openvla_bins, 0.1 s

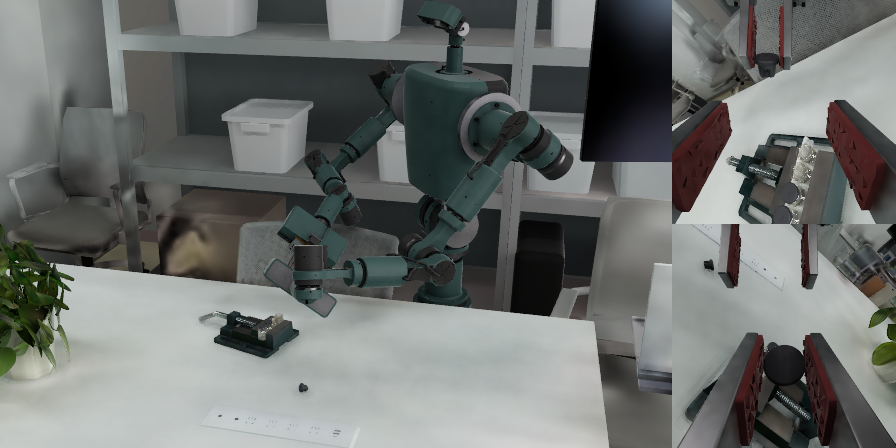R -94 102 1788, -37 65 -66, -81 -58 -12, 17. L -92 131 1719, -15 1 99, 81 57 12, 44. Camera 870, 0 -94 -34

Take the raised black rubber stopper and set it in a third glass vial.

128 128 128 128 128 128 0 130 129 124 128 128 128 130
